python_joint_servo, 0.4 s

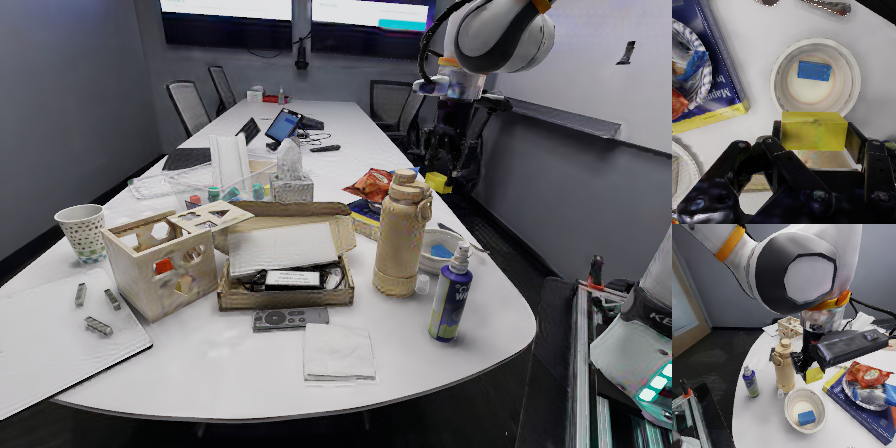R joints -1 -14 -21 -149 -6 138 -81, 401 -160 216, 2 -1 -100, -89 45 -2, 58. Camera 195 554 443, 50 -74 -45, -82 -57 5
arm.servo_j([-0.020, -0.239, -0.366, -2.599, -0.112, 2.415, -1.410])
arm.gripper.move(0.058)

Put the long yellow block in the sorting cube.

arm.servo_j([0.048, -0.315, -0.285, -2.411, -0.116, 2.163, -1.422])
arm.gripper.move(0.018)
